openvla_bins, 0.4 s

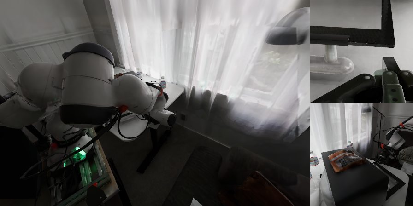R -71 68 935, -48 -6 88, 83 -37 43, 0. Camera 657, -7 -78 -62

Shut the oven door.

119 91 114 133 123 136 0
